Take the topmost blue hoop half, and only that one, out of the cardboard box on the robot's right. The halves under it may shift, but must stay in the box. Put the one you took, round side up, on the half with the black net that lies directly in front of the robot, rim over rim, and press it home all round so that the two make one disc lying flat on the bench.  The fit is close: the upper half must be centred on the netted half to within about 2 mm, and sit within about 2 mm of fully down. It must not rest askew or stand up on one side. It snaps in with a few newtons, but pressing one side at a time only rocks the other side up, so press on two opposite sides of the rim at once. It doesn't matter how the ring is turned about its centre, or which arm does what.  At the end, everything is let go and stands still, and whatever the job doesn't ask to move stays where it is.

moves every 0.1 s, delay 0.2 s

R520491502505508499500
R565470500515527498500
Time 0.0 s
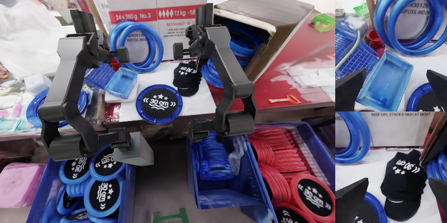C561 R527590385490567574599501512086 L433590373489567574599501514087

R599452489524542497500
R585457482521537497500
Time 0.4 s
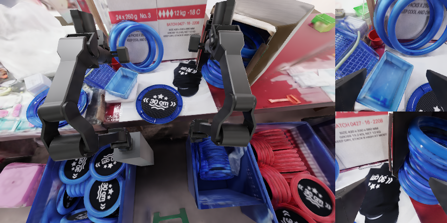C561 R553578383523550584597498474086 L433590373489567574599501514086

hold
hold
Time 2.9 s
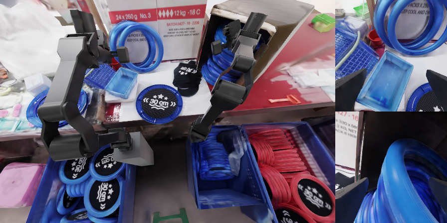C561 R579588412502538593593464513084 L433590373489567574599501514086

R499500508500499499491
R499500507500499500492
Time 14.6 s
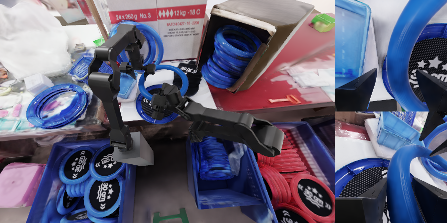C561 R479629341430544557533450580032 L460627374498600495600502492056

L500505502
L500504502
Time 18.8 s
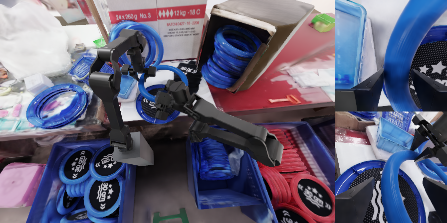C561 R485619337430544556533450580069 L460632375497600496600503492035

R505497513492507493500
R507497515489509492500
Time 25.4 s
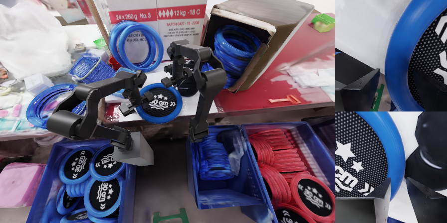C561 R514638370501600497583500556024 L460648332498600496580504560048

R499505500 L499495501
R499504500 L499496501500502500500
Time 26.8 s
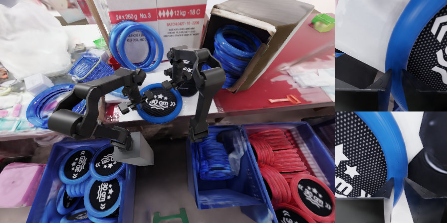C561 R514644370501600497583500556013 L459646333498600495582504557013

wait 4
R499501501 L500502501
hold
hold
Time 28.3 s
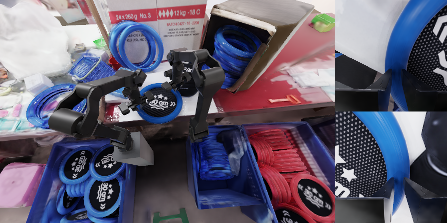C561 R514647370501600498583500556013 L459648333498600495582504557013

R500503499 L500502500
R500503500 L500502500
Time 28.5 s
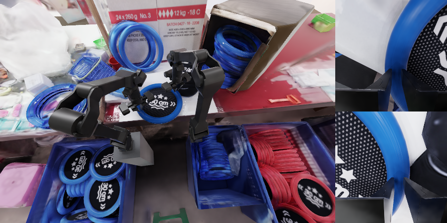C561 R514648370501600498583500556013 L459648333498600495582504557013

L499502500
R500502499
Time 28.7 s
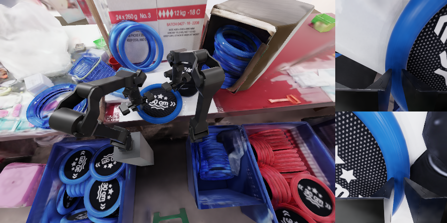C561 R514648370501600498583500556013 L459648333498600495582504557013

R500502499 L500501500
R500502499 L500501501
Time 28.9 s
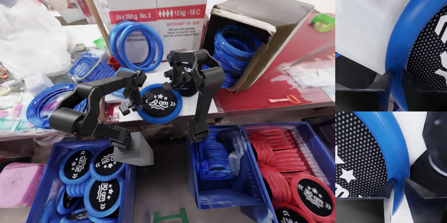C561 R514648370501600498583500556013 L459649333498600495582504557013

R501502499 L500502500
R500500500 L500500500
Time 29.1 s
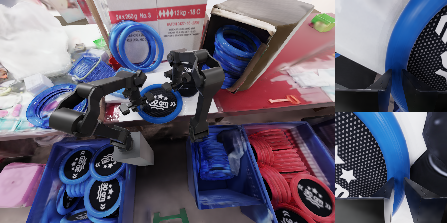C561 R514648370501600498583500556013 L459649333498600495582504557013

L500500500
hold
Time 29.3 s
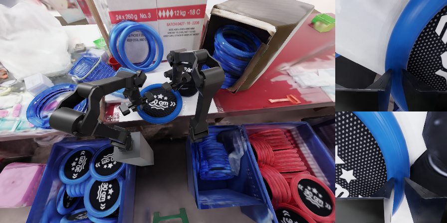C561 R514648370501600498583500556013 L459649333498600495582504557013

hold
hold
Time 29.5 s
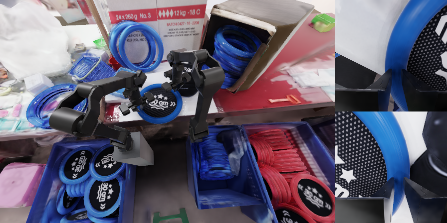C561 R514648370501600498583500556013 L459649333498600495582504557013

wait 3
R500488500 L500488500
R500476500 L500475500
R500465501501500500525 L499465500501500500525
R501462500501500500525 L497462498500500500525
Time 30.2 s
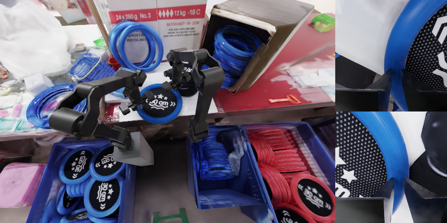C561 R513645370501600498583500556013 L460646333499600495582504557013

R501460501501500500537 L497460498500500500536
R501461500500500500521 L497460497500500500521
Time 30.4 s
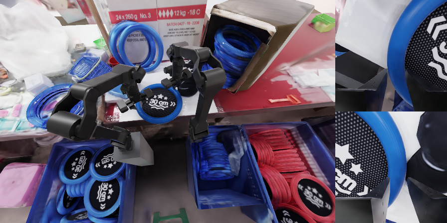C561 R514638370501600498583500556033 L459639333498600495582504557033

R501460500500500500537 L497460498500501500536
R501461500500500500521 L497461497500501499521
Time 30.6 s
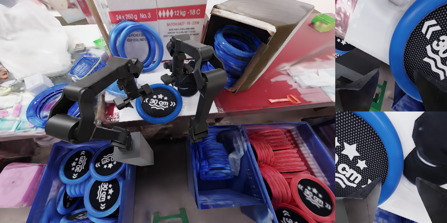C561 R513631370501600498583500556057 L459632332498600494582504557057

R501476500500500499513 L498476499500500499512
R501492500 L499492499
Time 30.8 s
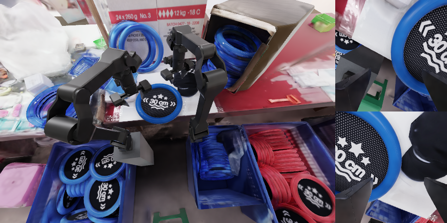C561 R514622371501600498583500556081 L458624332499600494582504557081

hold
hold
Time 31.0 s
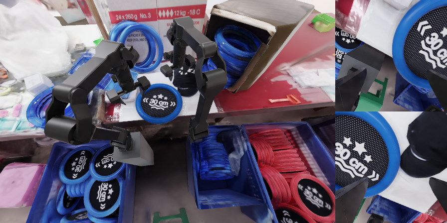C561 R514618371501600498583500556087 L458620332499600494582504556086

hold
hold
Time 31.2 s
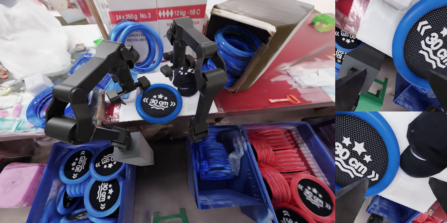C561 R514618371501600498583500556086 L458620332499600494582504556086

hold
hold
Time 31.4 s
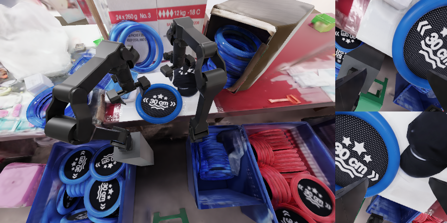C561 R514618371501600498583500556086 L458620332499600494582504556086

hold
hold
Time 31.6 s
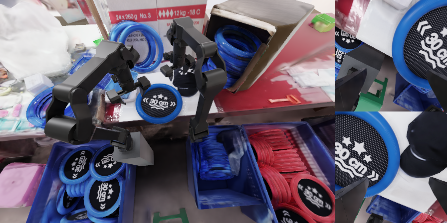C561 R514618371501600498583500556086 L458620332499600494582504556086

hold
hold
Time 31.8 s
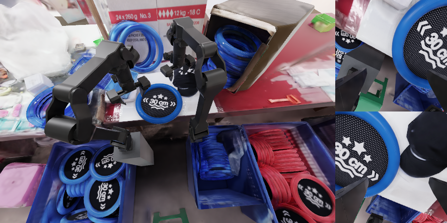C561 R514618371502600498583500556086 L458620332499600494582504556086

hold
hold
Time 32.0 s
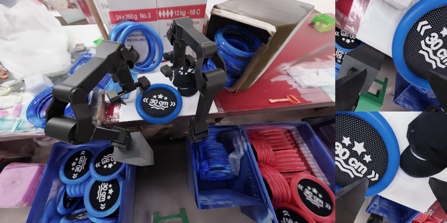C561 R514618371502600498583500556086 L458620332499600494582504556086

hold
hold
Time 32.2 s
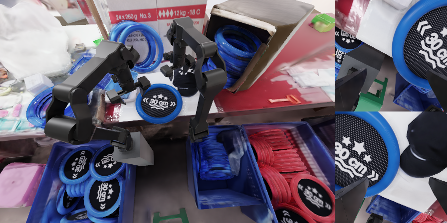C561 R514618371502600498583500556086 L458620332499600494582504556086

done
